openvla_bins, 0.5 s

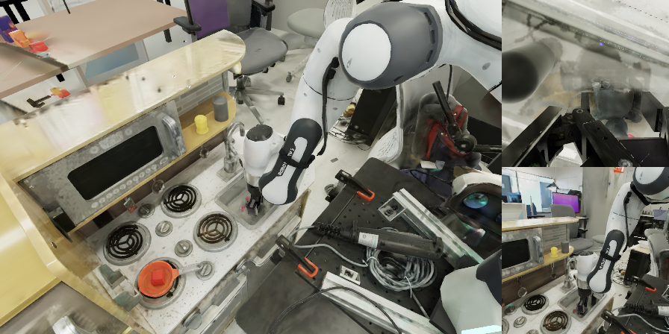R 24 139 950, 1 66 75, -35 70 -62, 54. Camera 755, 0 -66 -75

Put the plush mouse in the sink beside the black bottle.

128 72 65 128 128 128 156
